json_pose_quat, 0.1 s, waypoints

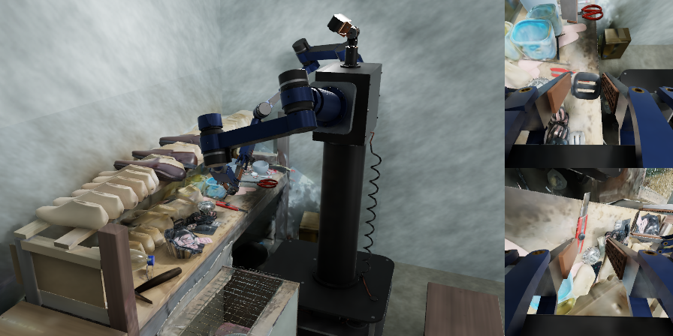R 470 -171 143, 10 57 -81, -9 82 57, 38. L 442 -43 134, 0 -67 -74, -100 0 0, 43. Camera -350 1651 911, 36 -87 -34, -93 -38 0
{"right": {"position": [0.470, -0.171, 0.143], "rotation": [0.063, -0.027, 0.951, 0.300], "gripper": 0.038}, "left": {"position": [0.442, -0.043, 0.134], "rotation": [0.252, 0.660, -0.660, 0.254], "gripper": 0.043}}

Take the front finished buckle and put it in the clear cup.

{"right": {"position": [0.469, -0.164, 0.150], "rotation": [0.056, -0.012, 0.940, 0.337], "gripper": 0.034}, "left": {"position": [0.441, -0.043, 0.134], "rotation": [0.255, 0.659, -0.660, 0.254], "gripper": 0.038}}
